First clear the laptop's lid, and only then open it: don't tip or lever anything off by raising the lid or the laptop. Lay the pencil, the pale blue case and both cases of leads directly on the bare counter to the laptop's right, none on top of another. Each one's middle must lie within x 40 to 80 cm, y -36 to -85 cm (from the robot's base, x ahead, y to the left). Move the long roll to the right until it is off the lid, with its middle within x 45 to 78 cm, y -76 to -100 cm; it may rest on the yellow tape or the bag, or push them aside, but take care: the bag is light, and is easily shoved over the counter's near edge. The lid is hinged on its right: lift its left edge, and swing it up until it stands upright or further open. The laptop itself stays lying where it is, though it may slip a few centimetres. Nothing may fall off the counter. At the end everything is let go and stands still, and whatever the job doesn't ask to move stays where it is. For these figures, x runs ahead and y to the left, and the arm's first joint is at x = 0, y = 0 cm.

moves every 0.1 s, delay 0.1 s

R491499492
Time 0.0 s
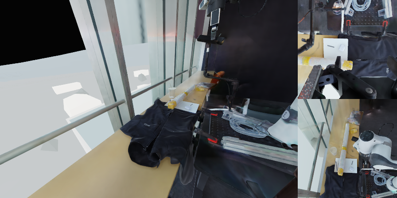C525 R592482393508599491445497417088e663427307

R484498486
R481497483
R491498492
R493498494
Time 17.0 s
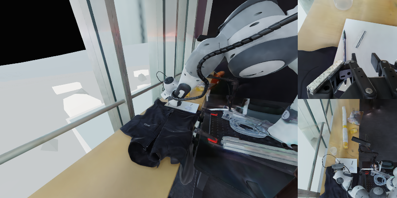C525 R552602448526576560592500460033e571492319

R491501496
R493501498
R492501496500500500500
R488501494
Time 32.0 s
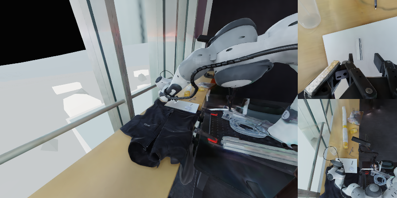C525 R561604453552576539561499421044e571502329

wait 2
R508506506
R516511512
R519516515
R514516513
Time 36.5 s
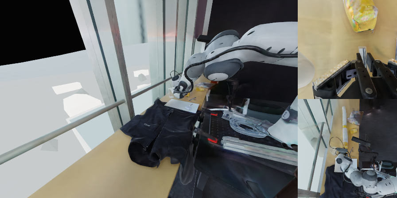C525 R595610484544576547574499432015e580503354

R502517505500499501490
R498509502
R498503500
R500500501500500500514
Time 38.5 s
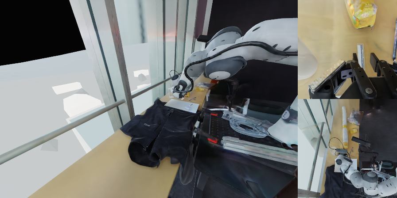C525 R591607482543577548574500433029e578500349

R493492471500504500540
R493491473500503499540
R494490474500503499537
R497492475500504500527
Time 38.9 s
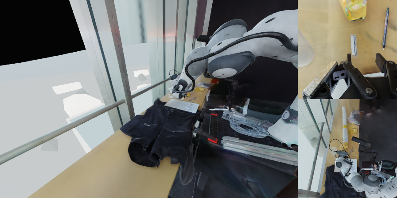C525 R588605472545577546571500430055e575497342

R494490468500504500517
R490489463500504499508
R492491464501504499500
R494493468501504500500
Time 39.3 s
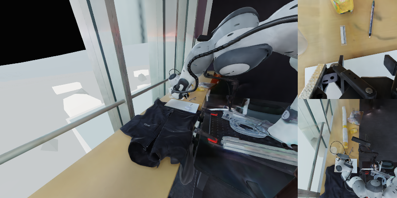C525 R585601460548577543567499426078e573493332

R494493468500504500500
R493493466500505500500
R492494467500505500500
R492496466501504500500
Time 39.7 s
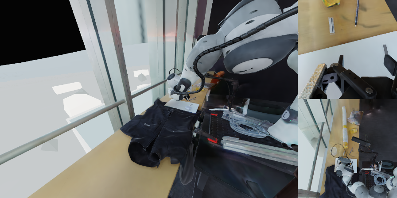C525 R582599446551577540563499422078e572489322

R493497466501504500500
R493497467500504500500
R492498467500505500500
R493498471500504501500
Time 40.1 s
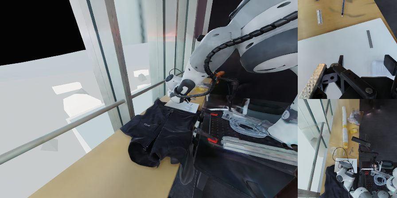C525 R579599432553576537558499418078e572487311

R494499475501503500500
R496499479500503500500
R498499489
R498499493
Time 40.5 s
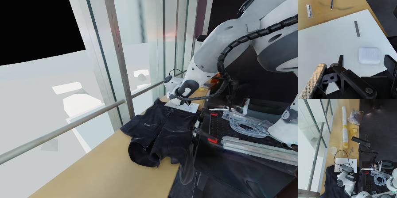C525 R576599422555576535554499416078e573486304

R498499492501501501500
R497500488
R497500489500501500500
R498499493
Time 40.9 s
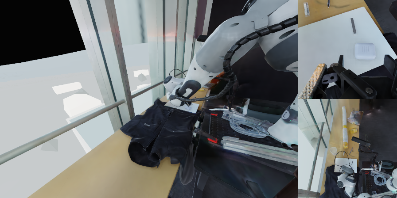C525 R575599418555576534553499415078e574485302

R498499495500502501500
R498499493
R498500492
R499500495
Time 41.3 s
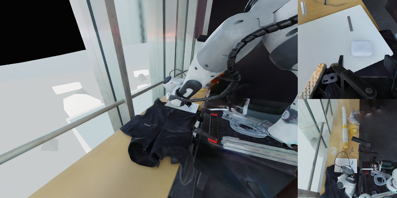C525 R575599416555576533552499415078e574485301

hold
hold
hold
hold
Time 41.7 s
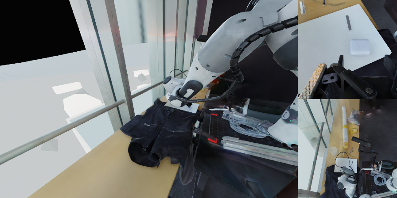C525 R575599415555576533552500414078e574485300

hold
R508504505
R516509510
R523515515
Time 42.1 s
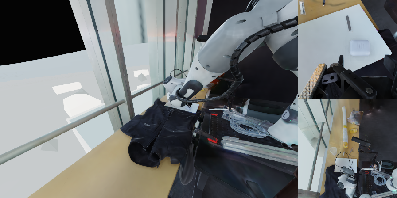C525 R576600416555576533552500414078e574485300

R522518515
R514516509
R507514504
R502513501
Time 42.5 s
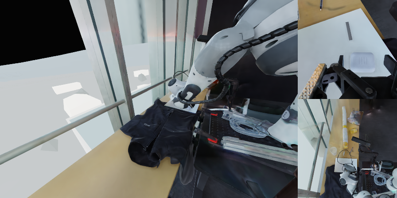C525 R584606421555576533552500414078e572489305

R502513502
R502509503
R500504501
R499500500500501500460
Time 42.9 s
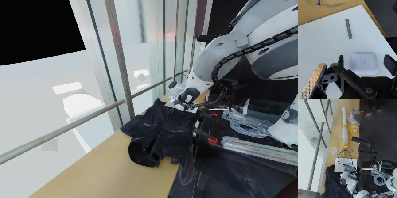C525 R585609422555576533552500415078e572491306

R499500499500501500460
R499500499500501500460
R500500500500500500460
R500500500500500500460
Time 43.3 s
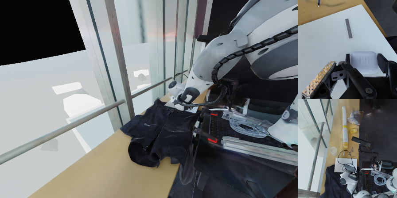C525 R585609421555576533551500414053e572491306

R500500500500500500460
R500494500500500500460
R500489500500500500460
R500480499
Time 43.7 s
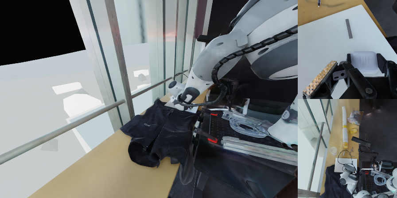C525 R585608422555576533551500414051e572490306

R501476498
R501484499
R501495499
R501502501
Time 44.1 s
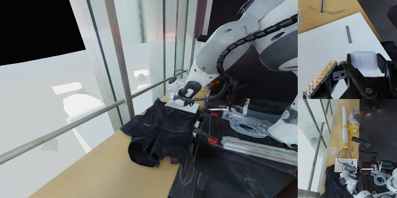C525 R585601421555577533551500414051e573486304

hold
hold
hold
hold
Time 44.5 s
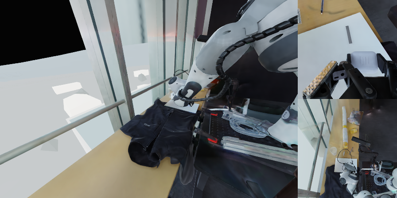C525 R585602421555576533551500414051e573486305

hold
R510501511500501500490
R520502522500503500490
R522502524
R519503523499502500490
R517503520500502500490
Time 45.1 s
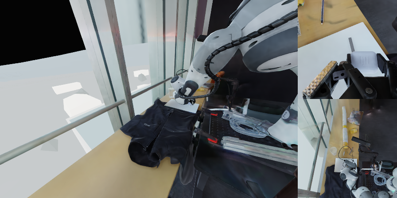C525 R592602429557576531548500412051e572487312

R523503525500503500490
R516503520
R514503518499502501490
R516502519500502500490
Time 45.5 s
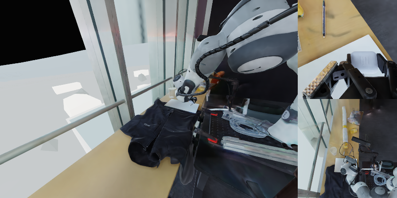C525 R600603438558576529545500411051e572489321

R525503526500503500490
R517503521
R515504517499502501490
R517503516500502500490
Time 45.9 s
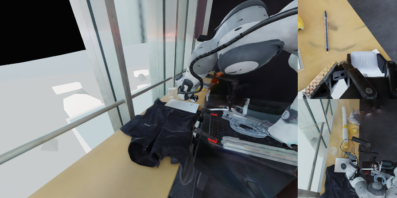C525 R608604446558576527542500409051e573491330

R527504524500504500490
R518503520
R515504516499502500490
R517505515500502500490
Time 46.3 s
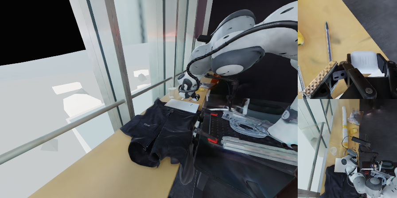C525 R617605454560577524538500408051e574494339

R527506521500503500490
R523511522500503501490
R514516515
R503519505
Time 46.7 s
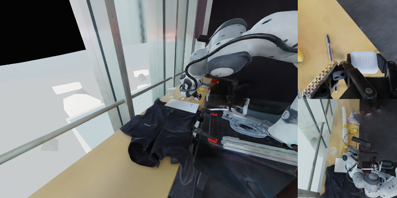C525 R626608461560577522534500406051e577497346

R501519501
R499510500
R500502501
R500499501500501500514
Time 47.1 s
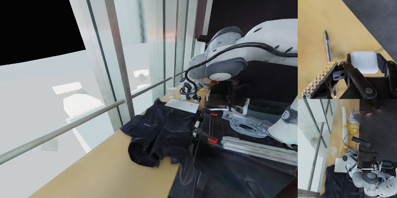C525 R627614462561576522535500406051e577501349

R500500500500501500514
R500500500500500500514
R500499500500500500509
R496492498
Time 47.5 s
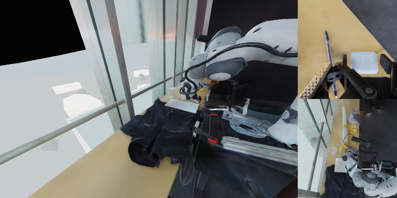C525 R627614462561576522534500406065e577501349

R491484496
R486476494
R486474492
R493485495
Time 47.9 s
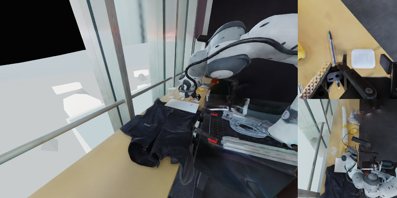C525 R623607461560577522534500406065e576498346

R499496497
R503502500
hold
hold
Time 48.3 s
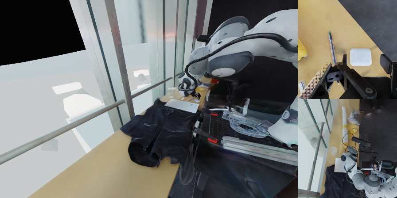C525 R622605460561576522534500406065e576496344

hold
R488500490500496500470
R478499479500492500470
R477498475500493500473
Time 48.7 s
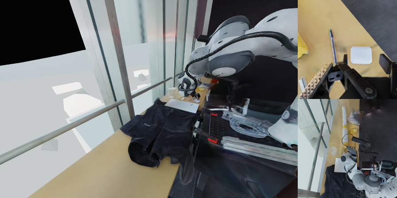C525 R619605459560577524537500407058e575495342

R481497475500493499483
R480498481500492500494
R476498477500491500500
R483498480500494500500
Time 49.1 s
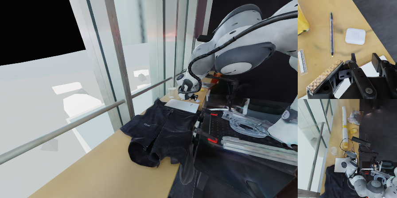C525 R609605449557577530548499412036e573492331

R485498481501495500500
R484498483501494500500
R479499479500492500500
R482498479500493500500
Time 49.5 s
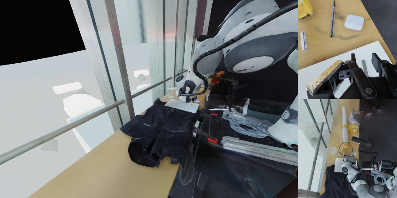C525 R601604441554576536556500417036e572489323

R493499491
R496499495500498500500
R493500494500498500500
R490500491500497500500
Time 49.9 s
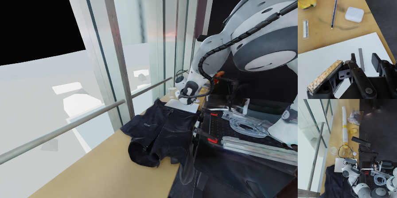C525 R596604437551576539561500420036e572488317

R493499491
R497498494500498500500
R496498496
R495499494500498500500
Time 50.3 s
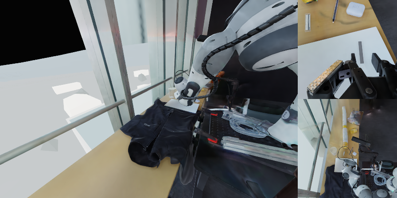C525 R593604434550577540563500422036e572487314

R495499494500498500500
R497499495
R499499498
hold
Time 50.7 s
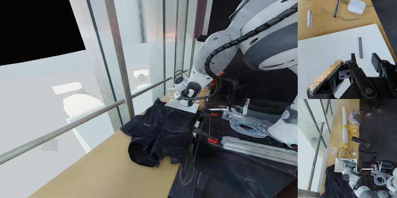C525 R591604432549577541565500424036e572486312

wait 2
R509505507
R516510513
R519516517
R515517516
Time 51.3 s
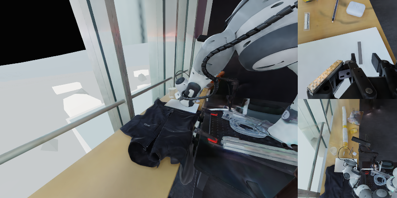C525 R596606435550576541564500423036e572488315

R506514509
R504512505
R500507502
R500503501
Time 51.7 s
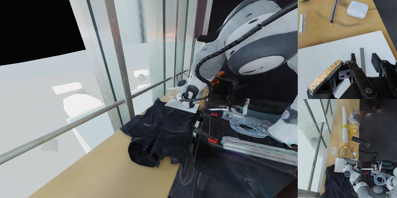C525 R599611438549576541565500424036e572491321

R499501500500499500464
R499501500500499500464
R500501500500500500466
R500501500500500500476
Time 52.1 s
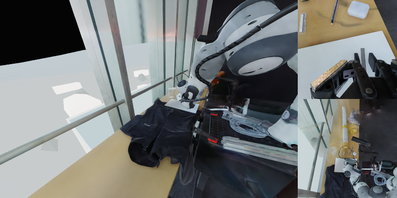C525 R599611439549576542565500424018e572491321

R499501500500500500487
R499501500500500500490
R499496500500500500490
R499490500500500500490
R500481499
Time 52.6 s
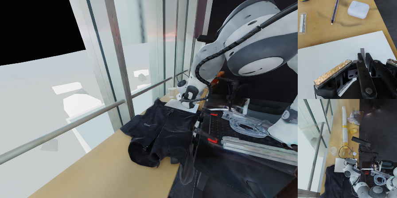C525 R599611439549576542565500424010e572491320

R501475498
R502483498
R502493499
R502500500
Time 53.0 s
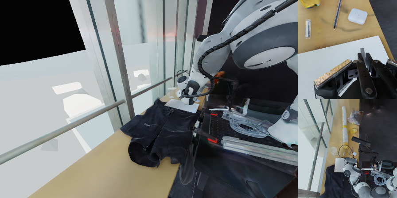C525 R599604438549577542565500424010e572486318

hold
hold
hold
hold
R499499516
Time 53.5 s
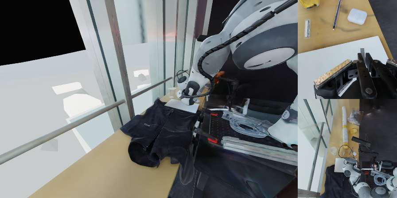C525 R599604438549576542565500424010e572487319

R498499530
R499501529
R500502528499499500490
R497502527
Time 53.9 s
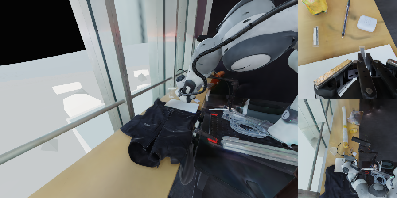C525 R599604448549576542565500424010e573489326

R497502534
R503505538
R504506536
R504507532
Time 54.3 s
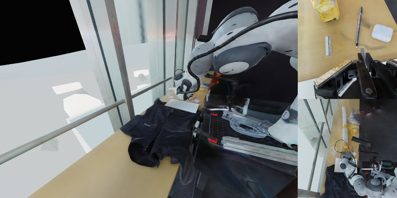C525 R599604462549576542566500425010e574493336

R507509532500499500490
R508510533
R508509527
R504513518
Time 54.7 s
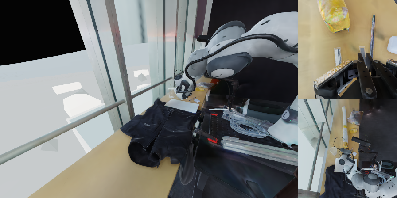C525 R603607475548576543566500425010e577498347

R501516510
R500519506
R500518504
R499510501
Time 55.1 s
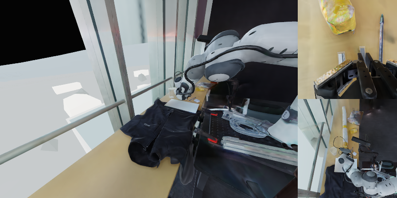C525 R604613479549576543566500425010e579503352

R498503500
R499500500499499500514
R499500500499499500514
R500501500500500500514
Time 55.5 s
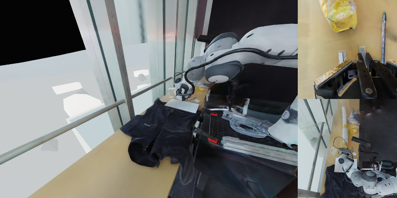C525 R604615479548576543567500426014e579505352

R500501499500500500506
R496494496
R493486494
R490478490
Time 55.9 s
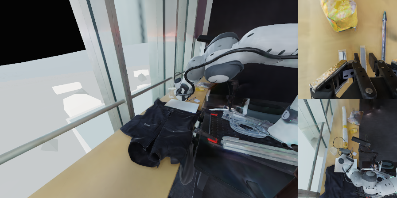C525 R603614479548576543567500426024e579504352

R490476487
R495486492
R500495497
R503501501
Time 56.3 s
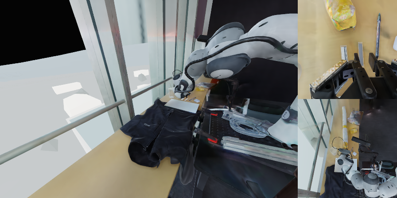C525 R599607475548577543567500426024e577499347

R501501502
hold
hold
hold
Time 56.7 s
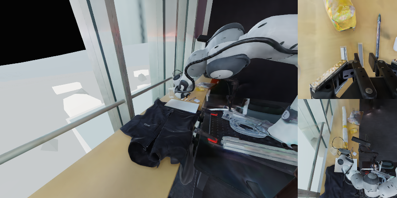C525 R599607475548576543567500426024e577499347

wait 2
R495498493502505504540
R490496486505509508540
R485493477506511510540
R485492475506512511539
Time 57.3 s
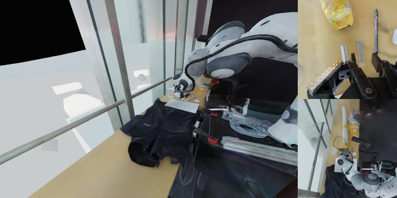C525 R597606472546578542560508420041e576497345

R486493476506513511529
R486493478506513511519
R486493477506513510510
R485493475506513511500
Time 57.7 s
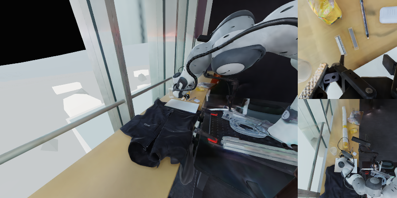C525 R590604463542581541541524412075e574493337

R485494475505514511500
R486494477505514511500
R486496478505514510500
R486497476505514510500
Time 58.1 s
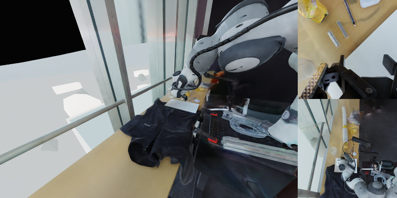C525 R583601454537584540517536408075e573489328

R486499475504514510500
R485499476504514510500
R486501478504515510500
R486502478504515510500
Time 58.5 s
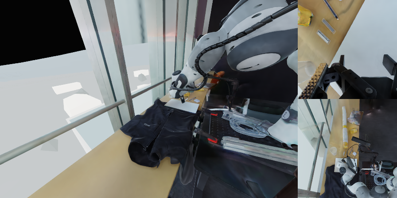C525 R577601445533586538492543410075e572488320

R486502477503514510500
R486501478503514509500
R492500485502509506500
R493500488501507504500
